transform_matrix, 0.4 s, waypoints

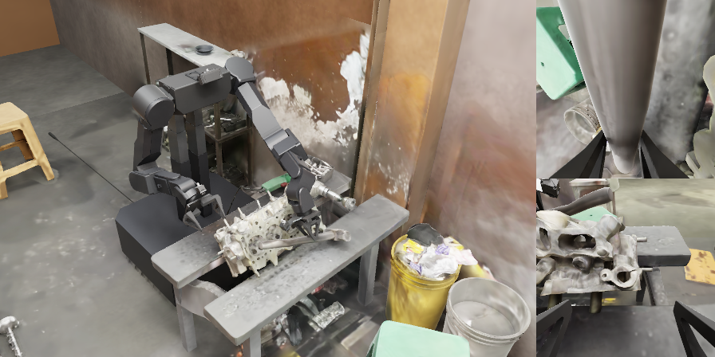R 371 -232 117, 93 -1 -38, -2 -100 -2, 99. L 643 -2 89, 44 3 -90, -90 8 -44, 29. Camera 1494 -986 1219, -61 56 -56, 67 74 0
right matrix: 0.379 -0.018 0.925 0.371 -0.026 -1.000 -0.009 -0.232 0.925 -0.020 -0.380 0.117; gripper: 0.099
left matrix: -0.058 -0.897 0.438 0.643 -0.997 0.077 0.026 -0.002 -0.057 -0.435 -0.899 0.089; gripper: 0.029

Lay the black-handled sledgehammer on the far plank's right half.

left matrix: -0.090 -0.858 0.506 0.648 -0.995 0.099 -0.009 -0.040 -0.042 -0.505 -0.862 0.079; gripper: 0.000
